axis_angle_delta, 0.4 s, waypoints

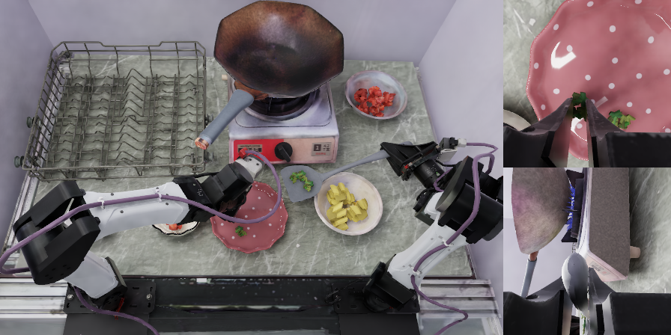R 347 -356 124, 87 48 -3, 5 -16 -99, 13. L 212 33 56, 50 -33 -80, -57 -82 -1, 14. Camera -179 23 956, 48 -4 -87, -1 -100 4

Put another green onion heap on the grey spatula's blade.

right rotation: -0.14 0.02 -0.99 0.1; gripper: 0.0
left position: 1.5 -4.0 7.5; rotation: -0.80 -0.56 0.21 0.8; gripper: 0.0
